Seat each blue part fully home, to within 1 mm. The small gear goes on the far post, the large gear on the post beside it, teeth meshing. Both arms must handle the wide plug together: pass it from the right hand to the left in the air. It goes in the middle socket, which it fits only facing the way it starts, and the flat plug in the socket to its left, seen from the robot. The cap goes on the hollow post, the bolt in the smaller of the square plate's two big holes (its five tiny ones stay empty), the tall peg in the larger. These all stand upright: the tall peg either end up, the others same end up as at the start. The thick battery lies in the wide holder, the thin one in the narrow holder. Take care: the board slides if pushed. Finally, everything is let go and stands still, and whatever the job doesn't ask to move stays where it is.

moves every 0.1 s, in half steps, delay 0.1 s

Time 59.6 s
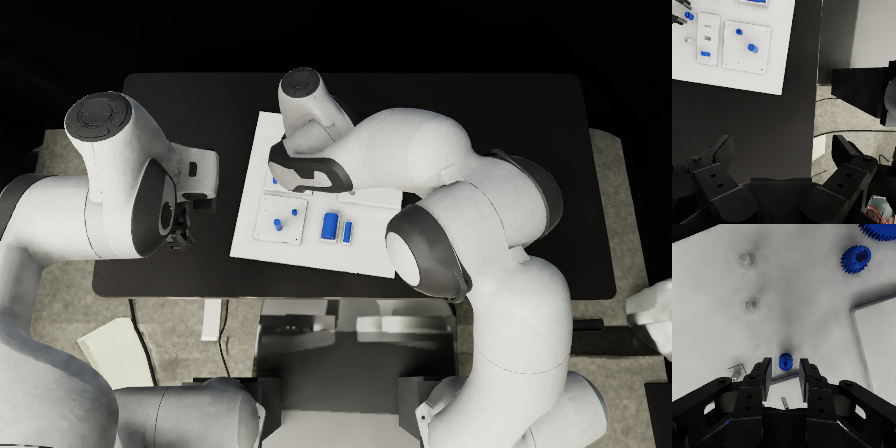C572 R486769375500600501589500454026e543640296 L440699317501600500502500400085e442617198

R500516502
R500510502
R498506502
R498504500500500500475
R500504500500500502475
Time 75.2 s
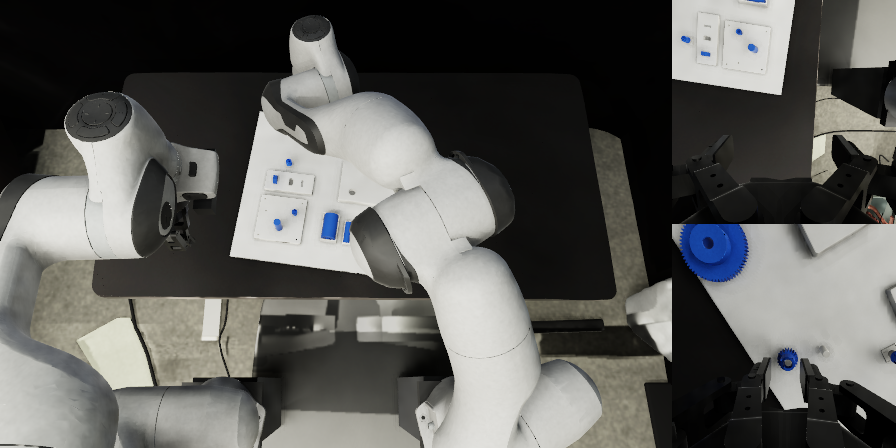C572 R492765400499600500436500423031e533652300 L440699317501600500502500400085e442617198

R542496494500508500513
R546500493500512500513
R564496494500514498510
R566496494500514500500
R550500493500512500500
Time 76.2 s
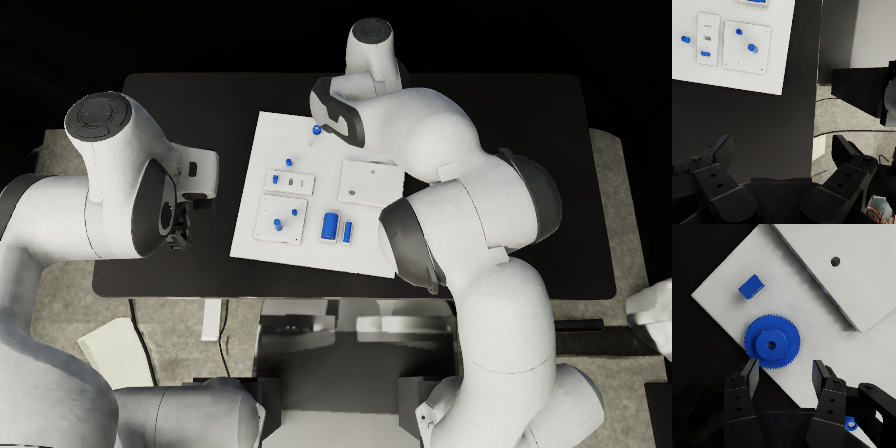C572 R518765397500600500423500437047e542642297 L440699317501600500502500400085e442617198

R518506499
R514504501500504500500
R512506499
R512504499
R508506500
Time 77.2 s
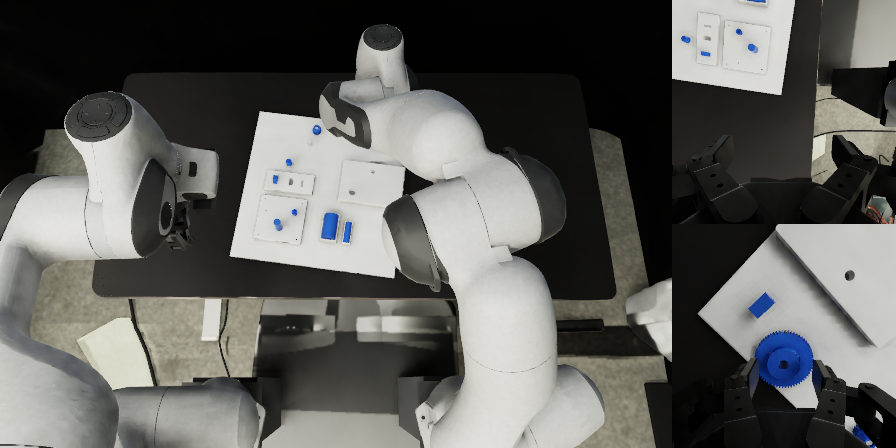C572 R522767397500600500421500439047e543642298 L440699317501600500502500400085e442617198

R500506502
R500512502
R500518504
R500518504
R500510504
R500506502
R500506502
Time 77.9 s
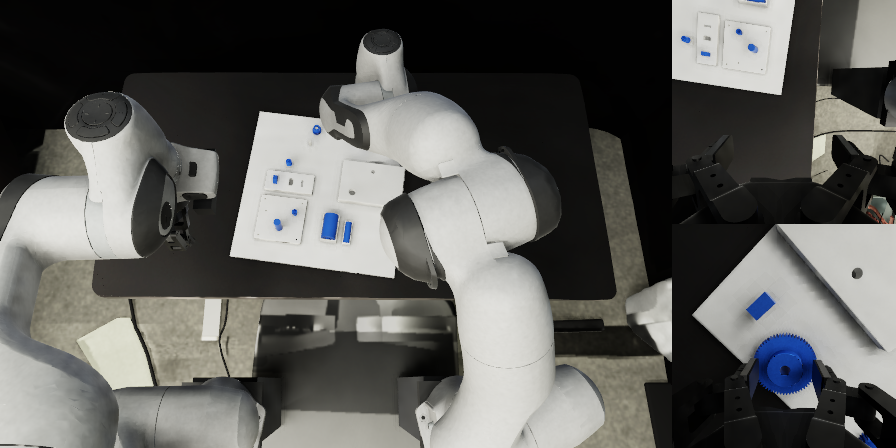C572 R522770397500600500421500439047e543644299 L440699317501600500502500400085e442617198

R500506502500502500460
R500504502500502500460
R500500504500500500460
R500500502500500500465
R500502500500500500469
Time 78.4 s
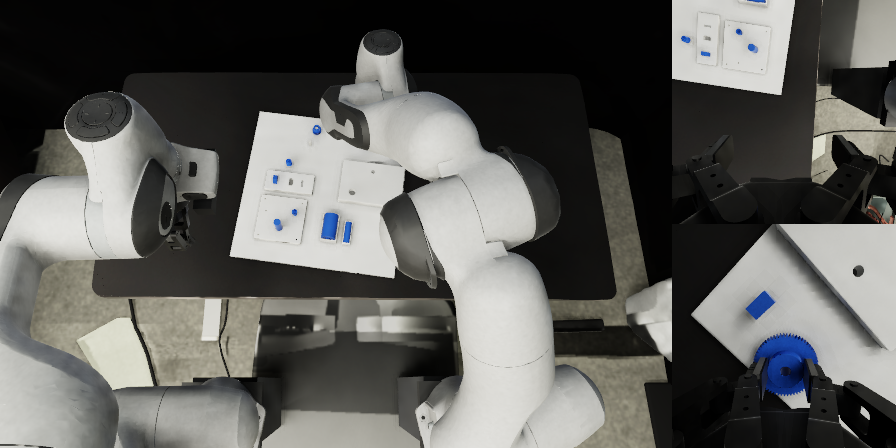C572 R522771397500600500420500439031e542644299 L440699317501600500502500400085e442617198

R500502500500500500469
R490482499500502500469
R480464497
R456454492500504500490
R443460487500506498490
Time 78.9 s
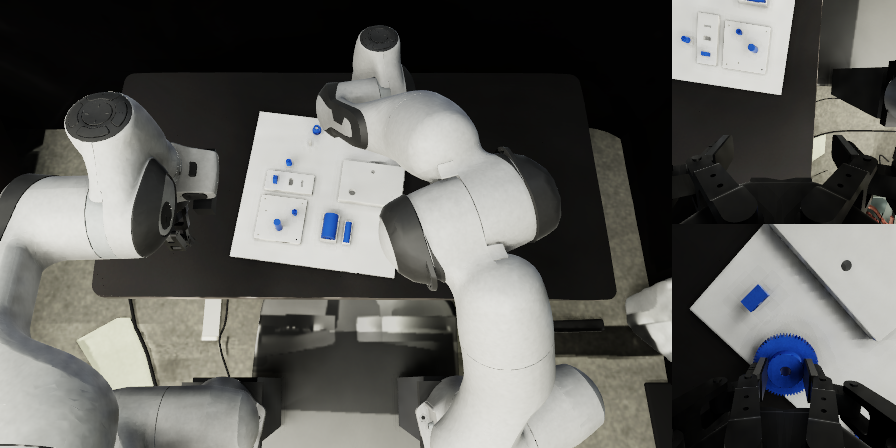C572 R519767397499600500420499441031e542643298 L440699317501600500502500400085e442617198

R451478489500506498490
R450486491500506498490
R446488493500508500490
R440488491500506498490
R437496489500506498490
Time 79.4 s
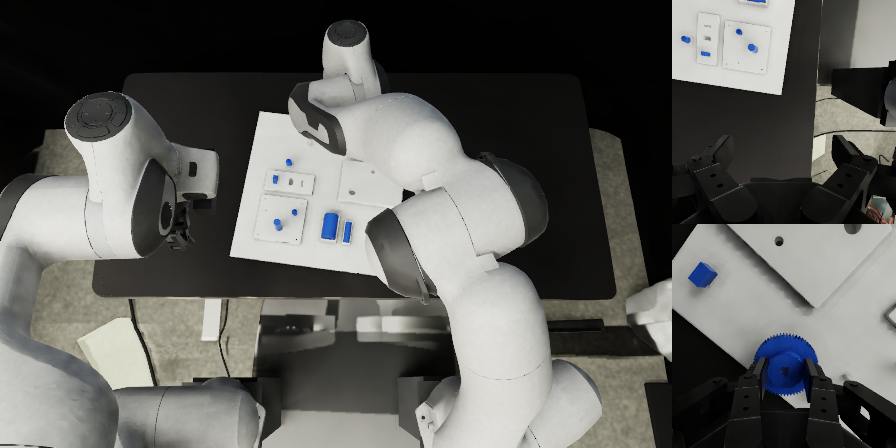C572 R503761394499600500416499445031e537642295 L440699317501600500502500400085e442617198

R446500493500506498490
R452500495500506500490
R468498496
R476502497
R478508497500502500490
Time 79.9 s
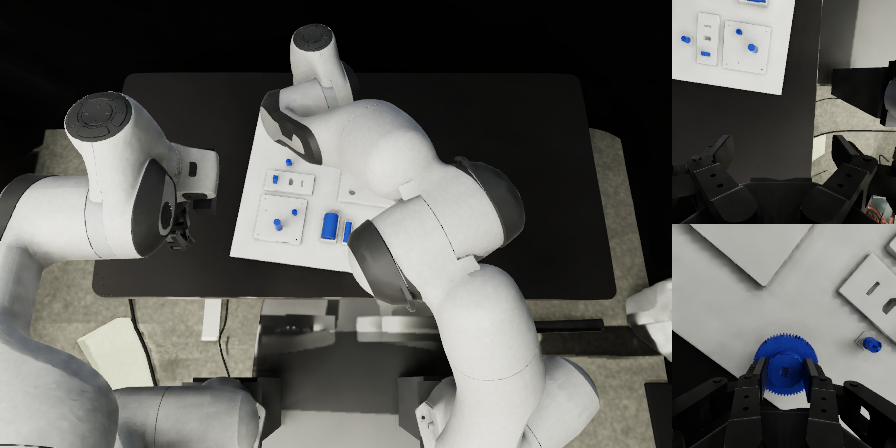C572 R491761392499600500414500449031e532644294 L440699317501600500502500400085e442617198

R474510497
R480506497500504498490
R486502499
R490502499
R494508500
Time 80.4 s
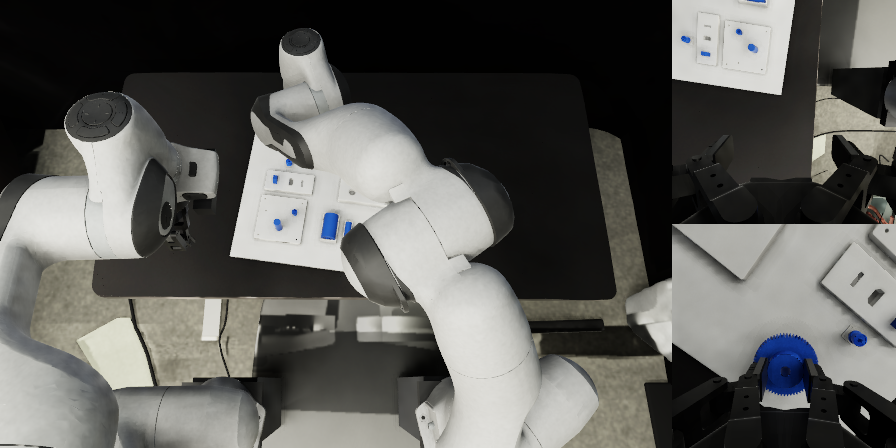C572 R485763391500600500413500451031e530646294 L440699317501600500502500400085e442617198

R498512502
R502512502
R500504504
hold
hold
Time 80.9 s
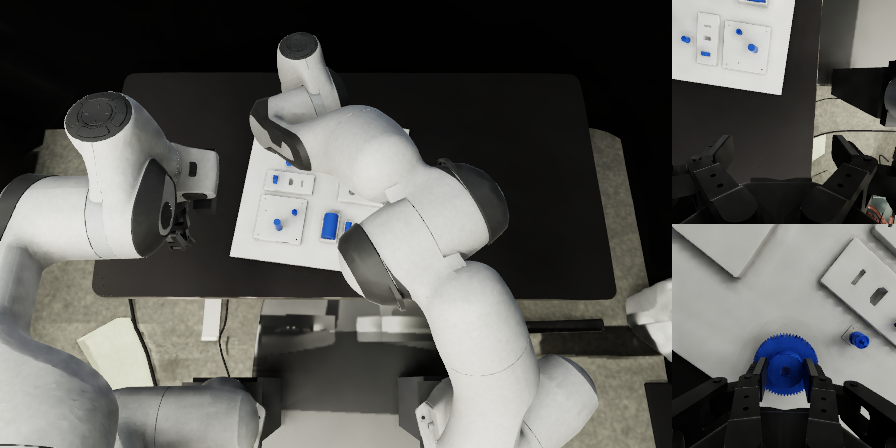C572 R485765391500600500413500451031e529648295 L440699317501600500502500400085e442617198

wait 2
R502500498
hold
R500502498
R500502500
R500504500
R500506500
R500506502
R498508502
R498510502
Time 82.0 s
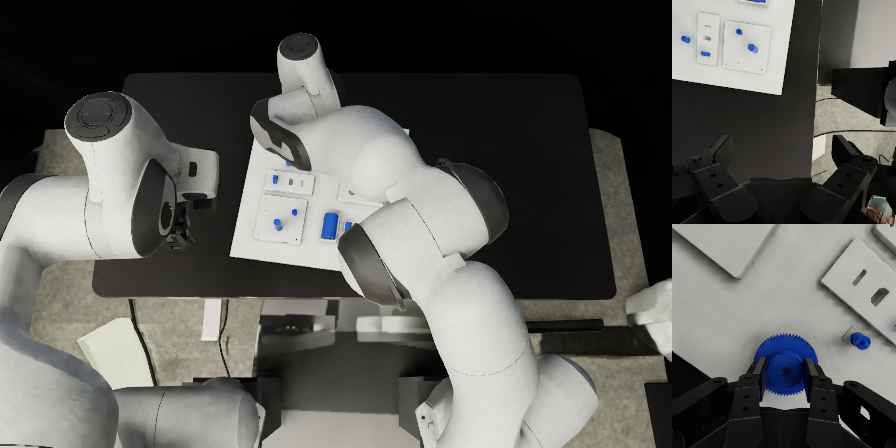C572 R485766391500600500413500451031e529648295 L440699317501600500502500400085e442617198

R498514502
R498516502
R498514502
R498508502
hold
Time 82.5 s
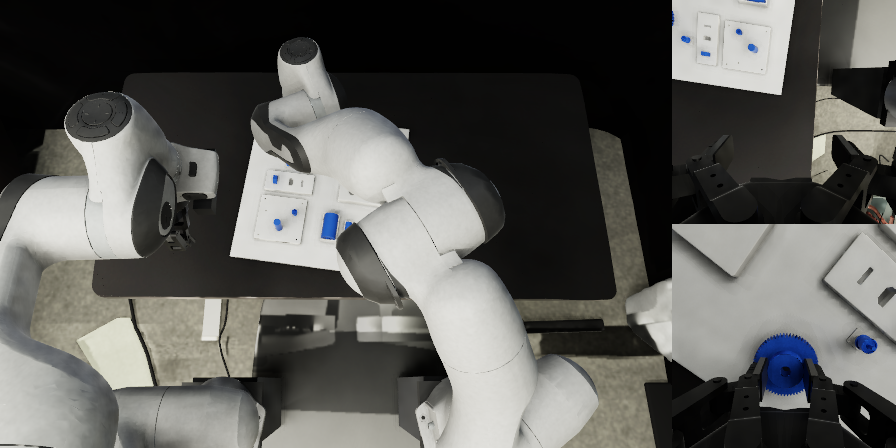C572 R485769391500600500413501451031e528649296 L440699317501600500502500400085e442617198

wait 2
R498506500
R498510500
R500510500
R500510500
R500504500
